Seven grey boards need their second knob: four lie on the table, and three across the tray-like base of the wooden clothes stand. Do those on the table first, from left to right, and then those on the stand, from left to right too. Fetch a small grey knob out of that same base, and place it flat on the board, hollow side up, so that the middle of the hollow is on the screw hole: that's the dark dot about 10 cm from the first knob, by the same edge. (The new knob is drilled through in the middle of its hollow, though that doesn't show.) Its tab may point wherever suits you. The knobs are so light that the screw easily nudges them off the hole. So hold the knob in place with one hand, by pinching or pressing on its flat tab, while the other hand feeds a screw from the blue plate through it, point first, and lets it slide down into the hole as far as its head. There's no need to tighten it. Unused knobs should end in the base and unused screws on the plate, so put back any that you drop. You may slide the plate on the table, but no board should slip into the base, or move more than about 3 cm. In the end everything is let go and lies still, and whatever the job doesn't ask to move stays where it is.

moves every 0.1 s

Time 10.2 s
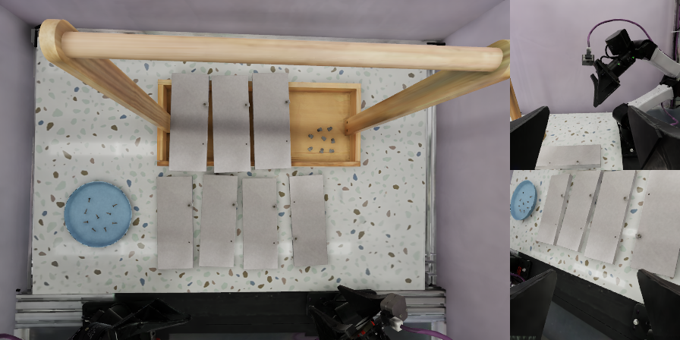C587 R548669183447547571581551527087 L480639175586450507513508401087

R500499502500500500460 L500500504499499501460
R500498503500501499460 L500501508498497501460
R501496507500501498460 L501502517496494503460
R501495510500502498466 L501502524494492504465
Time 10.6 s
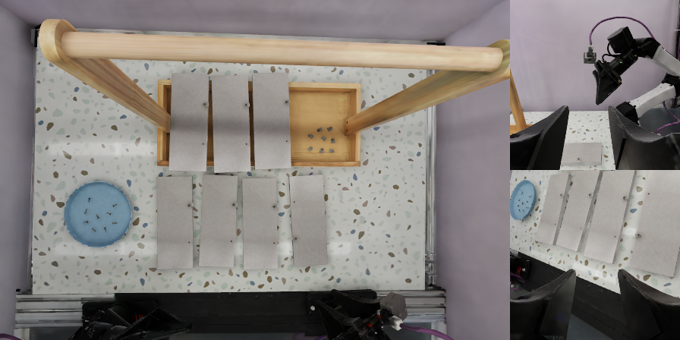C587 R549670184448548571582551525039 L480640177587452510515506401038

R501492515501503496470 L501503536491488506470
R500487518502502496483 L501501543489485507484
R499483521503501495500 L499500548488483508500
R500478526505502495500 L497502551487482508500
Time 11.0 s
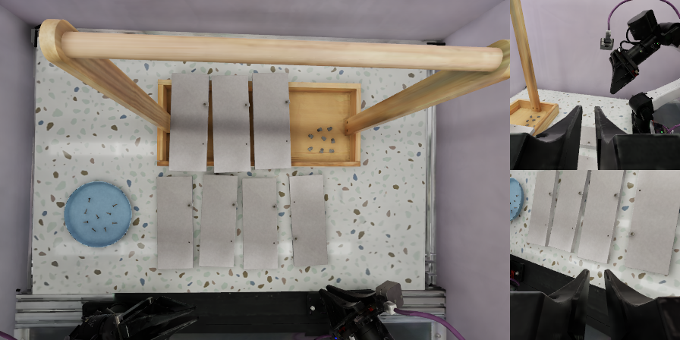C587 R549671188453555569585548520015 L481643188589462526526497404015

R500477523507502497500 L496502543490484507500
R501477526507502496500 L494505542489484508500
R501477529507503495500 L492506542489484508500
R502477528507503495500 L491502537492485507500
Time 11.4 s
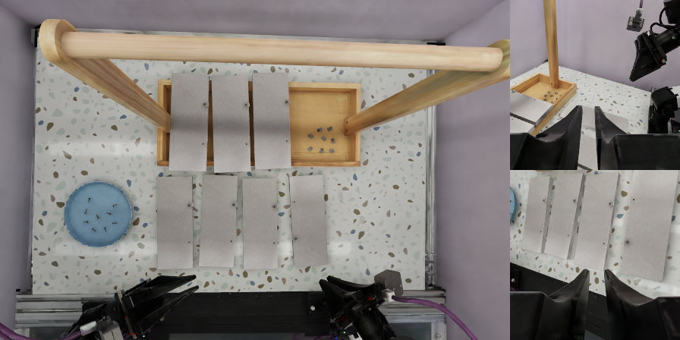C587 R548669194456558569588545518015 L480648200587475542540487409015

R502478533506503494500 L489505539491485507500
R503479535506504493500 L488509539490485509500
R504479532507504494500 L488504533492487507500
R504481536506504494500 L485505534492486508500
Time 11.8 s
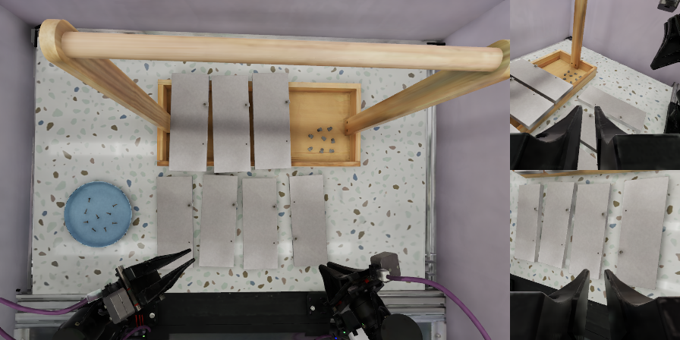C587 R548668201461563568591540515015 L477654211583490555553480417015

R505483538506504493500 L482508534491485509500
R506481534506504494500 L484503529494487507500
R505484537506503493500 L480505531493486508500
R506486538505503493500 L478508531491486509500
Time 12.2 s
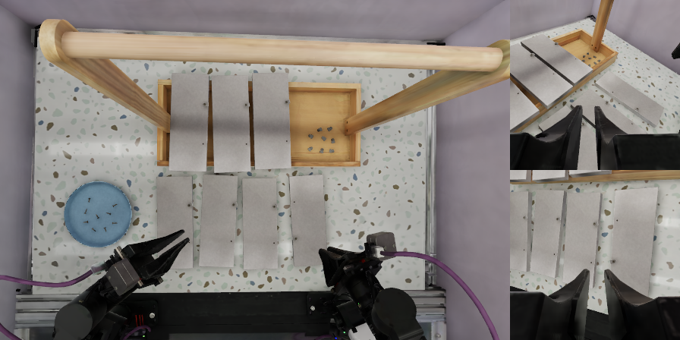C587 R548669210467567566593534512015 L473661219576505565564476427015

R507485533506503494500 L480503526494487508500
R507488537505503493500 L476503526493487509500
R507490538505503493500 L473508524491486511500
R507487532506503494500 L476502520494489509500
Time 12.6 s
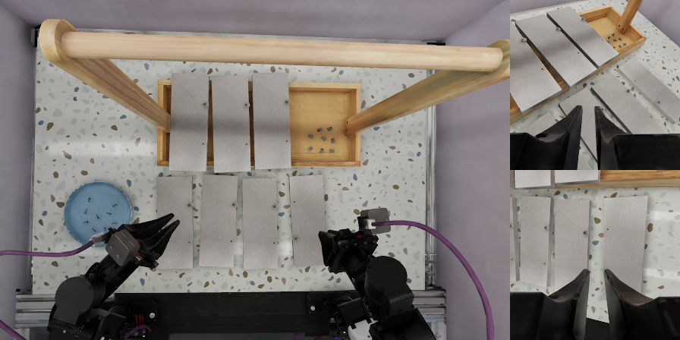C587 R549672218473573563595529508015 L466668227565522572575474440015

R508489536506503494500 L473502521493488509500
R509492537505503493500 L470506519492487510500
R508490533505503494500 L475502517494489509500
R509494536504503494500 L471505516492489510500
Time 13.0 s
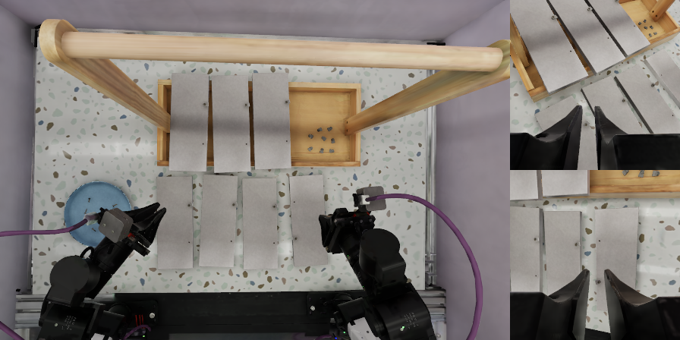C587 R550675226478576561597524505015 L458673231554537575584475452015

R510496536504502493500 L467507514490488511500
R509492532505502495500 L472502513493490509500
R510497534504502494500 L469505511491490510500
R511499535503502494500 L467508507489490511500
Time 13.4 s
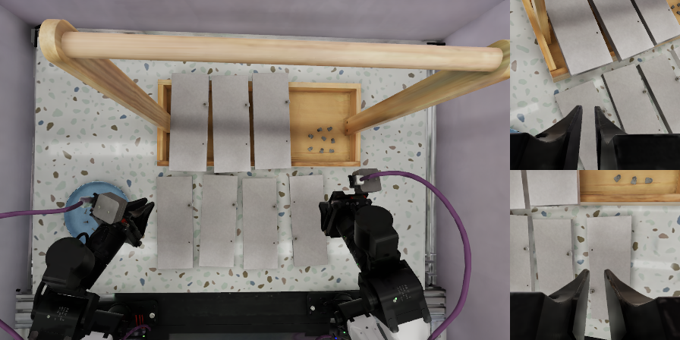C587 R551679233482580558598520504015 L450679233542552574591477464015

R510495531504502494500 L472502507492492508500
R511499534503502494500 L468505506490491510500
R512502534503502493500 L466509502488491510500
R511497530504502495500 L473503503491493509500
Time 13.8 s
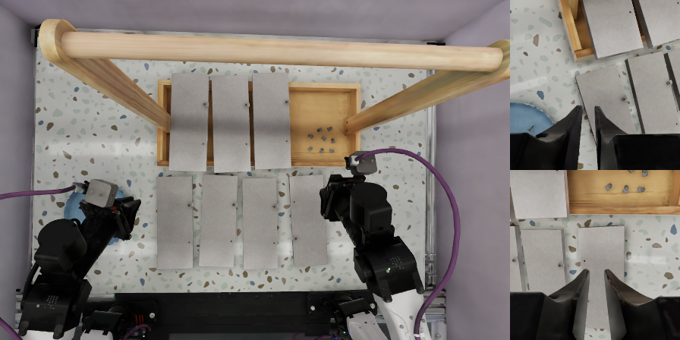C587 R553684240486583554599515502015 L441684234530566569595481476015

R512502532503502494500 L470506501489493509500
R513505532502501494500 L468508498486493510500
R514509537502502493500 L462511496483492511500
R516514538501502493500 L458515493480491511500
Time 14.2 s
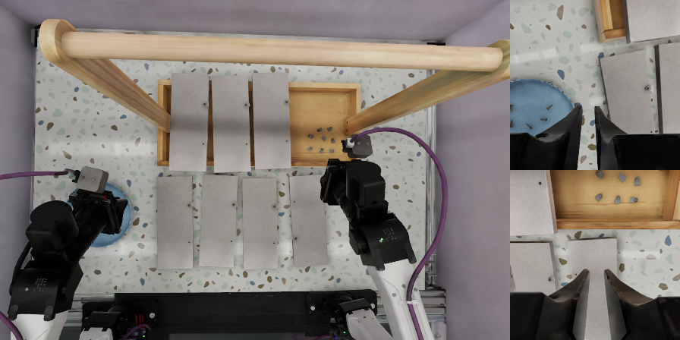C587 R555691246491586550599511500015 L431689233519579558598486486015

R515515536501502493500 L460517487478492511500
R515512535502501493500 L462516484477493510500
R514510534503501494500 L464515482476495509500
R513509532503501494500 L465515480475495508500
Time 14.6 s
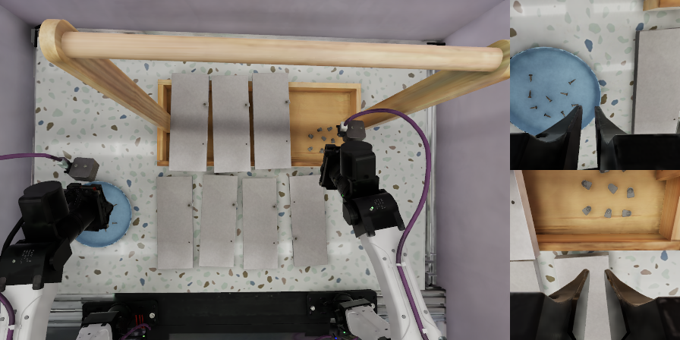C587 R558700253495589545600506499015 L421697229508593537600492497015

R512508529503501495500 L467516478475496507500
R511505527504501495500 L472514478477497506500
R510499522505501496500 L479508482483499505500
R509495520505501497500 L483505486486500504500
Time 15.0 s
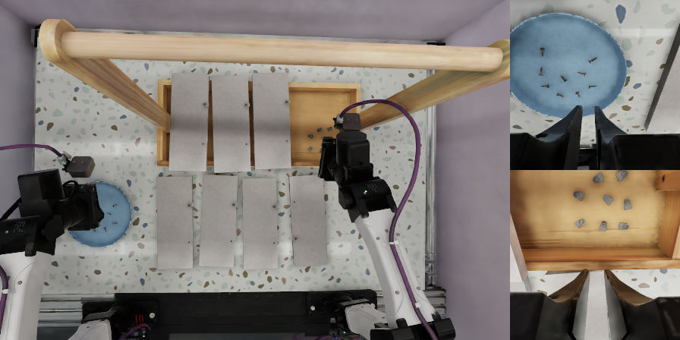C587 R559706257497590543600504498015 L413703223503599514600497502015

R509493519505501497500 L486503489489500503500
R509493519505501497500 L487503492491500503500
R508494517505500497500 L489502494493499502500
R508493515505500497500 L491500496495500502500
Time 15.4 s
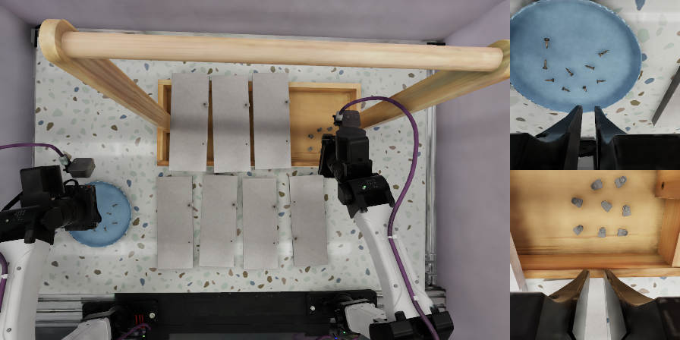C587 R559708259498590543600503499015 L411707220502600505600498503015

R508492515505501497500 L492499498496500502500
R508492514505501498500 L492500498496500502500
R508493514504501498500 L492500499496500502500
R507493514504501498500 L492500499497500502500
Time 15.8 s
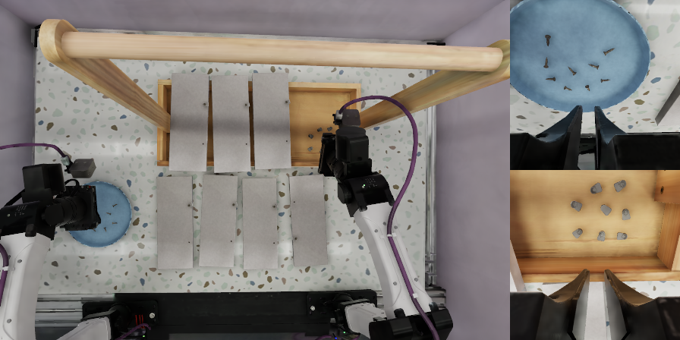C587 R559708259498590544600503498015 L410709219501600500600499503015

R507493513504501498500 L493500500
R506492513504501498500 L494498501
R506490513505500498500 L496497501
R506489513505500498500 L496497501
